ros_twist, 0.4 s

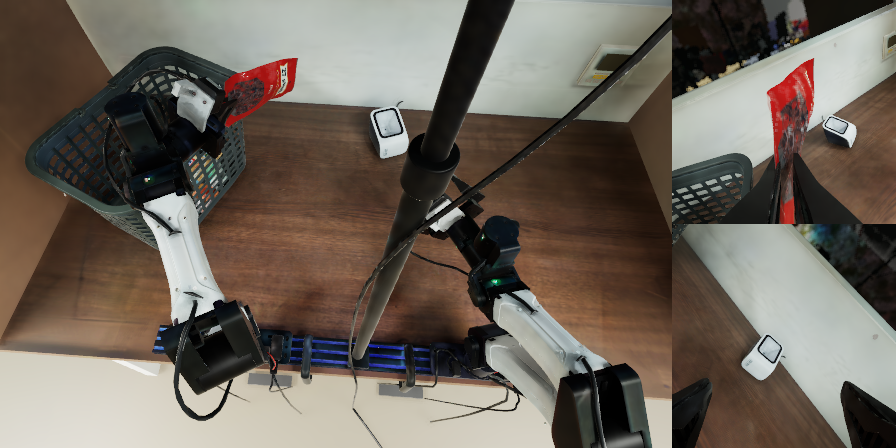R 295 -127 235, 88 47 -3, 36 -64 68, 83. L 330 271 404, 87 -47 -11, -48 -83 -27, 9. Camera -191 47 913, 50 3 -87, 7 -100 1

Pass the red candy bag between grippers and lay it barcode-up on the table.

right_twist: {linear: {x: 0.020, y: 0.130, z: 0.044}, angular: {x: -0.84, y: -0.32, z: 0.61}}
right_gripper: {position: 0.073}
left_twist: {linear: {x: -0.034, y: -0.180, z: -0.118}, angular: {x: 0.93, y: -0.70, z: -0.27}}
left_gripper: {position: 0.000}
